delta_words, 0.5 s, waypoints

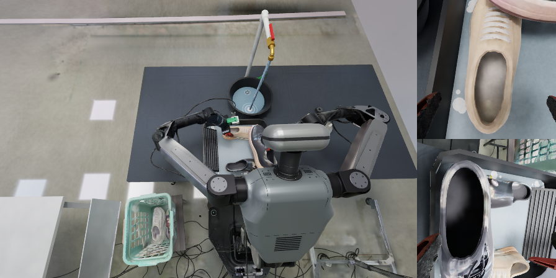R 358 940 310, -46 84 -28, -86 -50 -11, 90. L 139 1045 474, 57 82 6, 11 0 -99, 91. Camera 1166, 0 93 36, 100 0 0

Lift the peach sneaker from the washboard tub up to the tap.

R left 2 down 5 tipaway 0 close 40 L right 3 down 4 away 1 tipaway 0 open 1
